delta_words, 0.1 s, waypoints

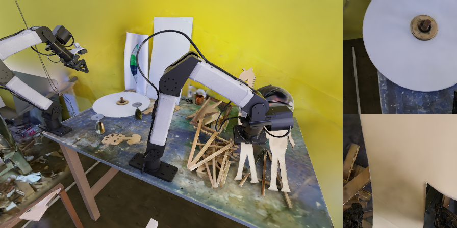R 302 434 532, 24 82 52, 97 -16 -19, 61. L -514 264 965, 34 81 47, 82 0 -58, 92. Camera 535, 0 50 87, 100 0 0

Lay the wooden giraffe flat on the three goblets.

R left 1 up 1 tipaway 0 close 1 L left 1 down 2 near 1 tipleft 1 open 1
